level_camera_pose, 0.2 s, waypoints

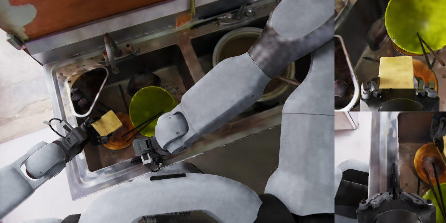R -74 803 60, -32 94 -12, -33 0 94, 6. L -240 835 183, 32 80 50, 64 21 -74, 70. Camera 814, 0 96 28, 100 0 0
R482701265468594488467500594006 L440709296532580550564521426070

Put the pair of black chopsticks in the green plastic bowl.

R482699265468594488467500594000 L441723293527584546566519427059
